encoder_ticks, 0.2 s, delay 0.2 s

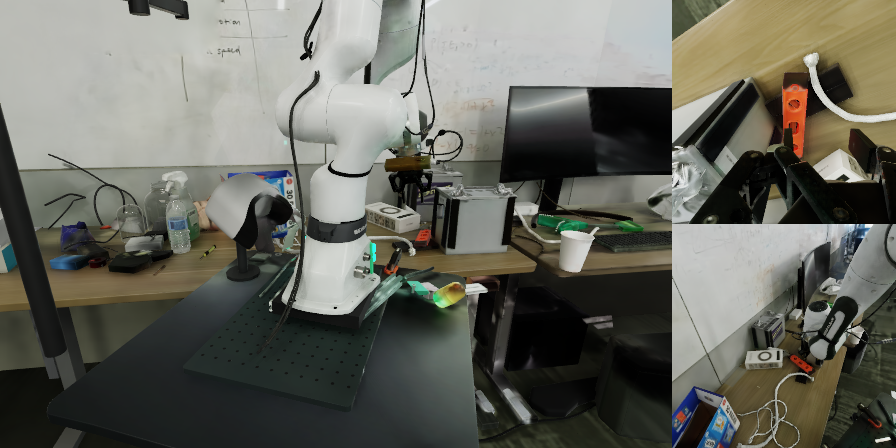R joints -6 17 -6 -140 -25 172 12, 531 -94 189, 22 -13 -97, 1 99 -13, 56. Camera -705 -222 525, 90 29 -33, 31 -95 0
1982,2245,1982,450,1769,4005,2188,56

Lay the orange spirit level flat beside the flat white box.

1994,2348,1953,514,1757,4057,2200,56
